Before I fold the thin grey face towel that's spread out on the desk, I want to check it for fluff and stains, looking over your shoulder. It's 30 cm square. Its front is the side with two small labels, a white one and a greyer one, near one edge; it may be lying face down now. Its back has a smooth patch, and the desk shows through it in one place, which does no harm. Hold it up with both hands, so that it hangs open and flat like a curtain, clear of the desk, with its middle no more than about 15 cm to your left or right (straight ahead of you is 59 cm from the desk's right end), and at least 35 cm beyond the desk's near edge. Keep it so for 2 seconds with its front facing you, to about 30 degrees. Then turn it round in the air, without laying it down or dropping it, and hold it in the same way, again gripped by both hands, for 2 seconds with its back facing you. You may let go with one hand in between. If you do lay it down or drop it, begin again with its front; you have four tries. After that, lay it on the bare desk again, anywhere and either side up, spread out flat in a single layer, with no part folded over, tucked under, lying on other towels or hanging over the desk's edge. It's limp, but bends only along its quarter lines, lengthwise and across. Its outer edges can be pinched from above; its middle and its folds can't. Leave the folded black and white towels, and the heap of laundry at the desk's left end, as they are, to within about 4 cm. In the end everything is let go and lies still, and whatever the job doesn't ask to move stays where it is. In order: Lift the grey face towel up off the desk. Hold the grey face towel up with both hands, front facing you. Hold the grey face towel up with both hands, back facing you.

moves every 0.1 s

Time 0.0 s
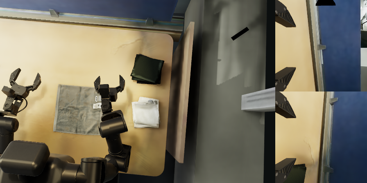C583 R459821319494554584600501507108e469819198 L343828329522527594597503476108e317820184

R496498502e501500501
R486493506502497501500e502499505
R471487512504493502500e505498509
R457481516505490503500e507497514
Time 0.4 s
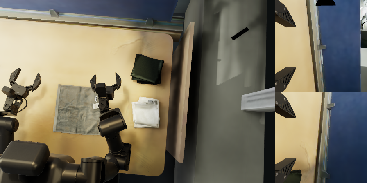C583 R451817322487551585599503513108e470819200 L343828329522527594597503476108e317820184

R445476517506488504500e509496520
R436472515507487505500e511494523
R429472510506485506500e513492525
R426474504504484507500e515489529
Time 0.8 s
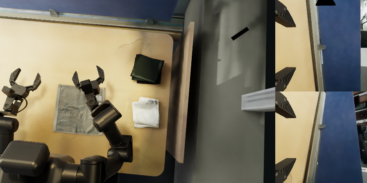C583 R424806327466542585594510532108e474816210 L343828329522527594597503476108e317820184

R428477499502485507500e516487530
R432484493499486507500e516485531
R438493487496488506500e517482530
R448503484492490505500e518480529
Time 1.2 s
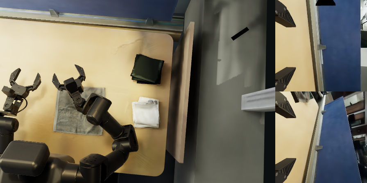C583 R400800324449539577586520547108e480811220 L343828329522527594597503476108e317820184

R458513483488492503500e518478528
R472522484486495501500e518476527
R484530485483499499500e519475523
R497538487481502497500e518475521
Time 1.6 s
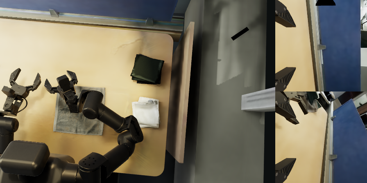C583 R386810315443554562582535545108e488800232 L343828329522527594597503476108e317820184

R508541489480505495500e517475518
R520544491480508493500e516475515
R526542491481509493500e515476512
R532540492482510492500e514478509
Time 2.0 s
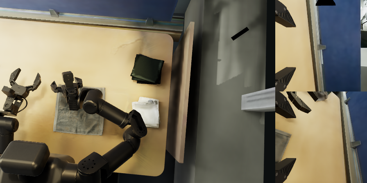C583 R394827311454574549589538525108e494791237 L343828329522527594597503476108e317820184

R535536493483510491500e512481508
R534530493485509492500e510483506
R530523494489508494500e509486503
R523517496492507495500e506490502
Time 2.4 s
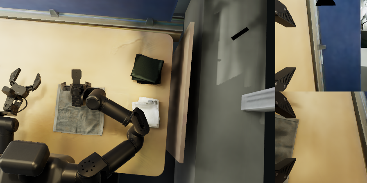C583 R407838308468587538594532506108e498785239 L343828329522527594597503476108e317820184

R514511497495504497500e503494502
R506504499e501497501
R502501500
hold
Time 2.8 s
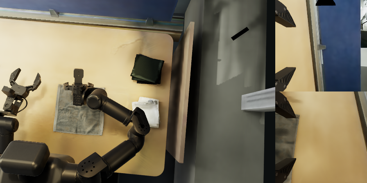C583 R409840308470588536595531503108e498784240 L343828329522527594597503476108e317820184

hold
hold
R486504496498501498460 L499493504501504498500
R472506493496501497460 L498485509502508497500
R468505492497500498460 L494484510503506498500e473496514
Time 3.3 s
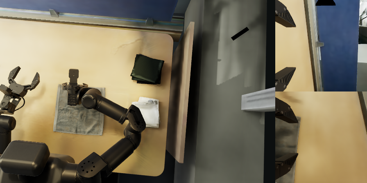C583 R403841306473590534596528501079e492786243 L343825331530524592595500470108e314820187

R471506494497501498460 L495484510503507498500e471494515
R468508493496501497469 L496484511503510497500
R463509491495501497479 L494479514504510496500
R476505494497500499490e482496514 L494487509503505498500
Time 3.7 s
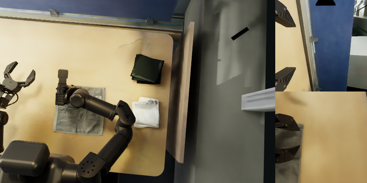C583 R391844303477593529597525497043e480790249 L342818335542519589590497458108e305818193

R479506495498500498500e484493514 L495487509503506498500
R480508497498501496500 L498485509502509497500
R475509493497500497500 L493482512503507498500
R481507495497501498500 L495486509503506498500
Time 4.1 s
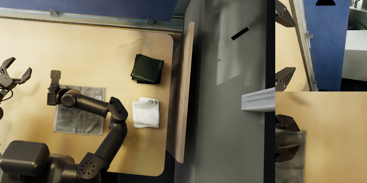C583 R383847301481595526598521496041e473789253 L342813337551515584586496449108e302818199

R488504498e490491511 L497492506502503498500
R491504498498500499500e493487511 L497493506501503499500
R493504500 L499492505501504499500e493497510
R492504498499500499500 L497491505501503499500
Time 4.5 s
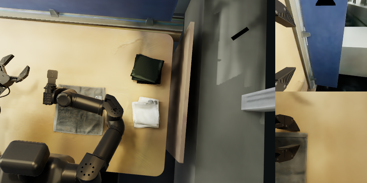C583 R379849300483596524598519494041e469786257 L341810340557512581582495443108e299817203

R492504498499501499500 L498493504501503499500
R493504498498501498500e493488509 L498494504501503499500
R493504497e494485511 L498494504501503499500
R495502501 L498493504502503499500
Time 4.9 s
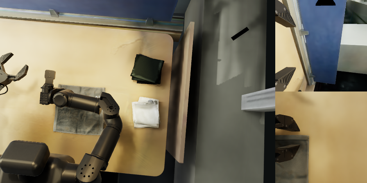C583 R376850299484596522598518493041e466783259 L340808341561510579579494439108e298816206

R496502500 L498494503
R498501499 L499498502
Re499494503
Re499494503
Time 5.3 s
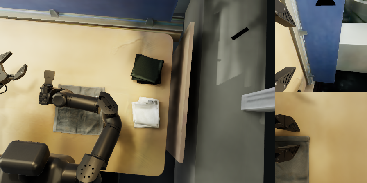C583 R375850299484596522598518493041e465782260 L340807341561509578579495439108e298816207

hold
hold
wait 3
R500503501499501500500
R500507501499502500500
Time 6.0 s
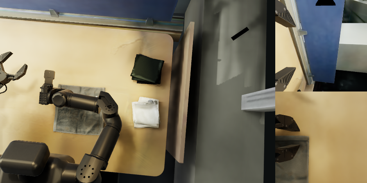C583 R375851300485596522598517492041e465782260 L340807341562509578579495439108e298816207

R500506501
R499506499e498493504
R499507499e499491505
R501505501
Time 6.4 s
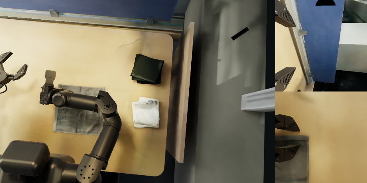C583 R375853299485596522598518491041e465780261 L340807341562509578579495439108e298816207

R500506500
R499507500
R500506500
R500506499e498495503
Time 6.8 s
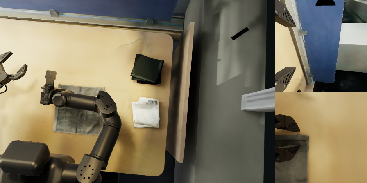C583 R375855299485596522598518491041e465780261 L340807341562509578579495439108e298816207

R500507499e498495503
R501505501
R500506500
R499507500
